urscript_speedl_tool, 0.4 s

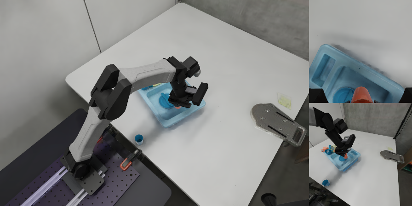R 108 705 459, 35 93 -5, -49 14 -86, 38. Camera 897, 0 84 54, 100 0 0

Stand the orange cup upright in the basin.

speedl(in_tool([-0.077, -0.009, 0.082, 0.10, 0.03, -0.32]), a=5)
rq_move(140)
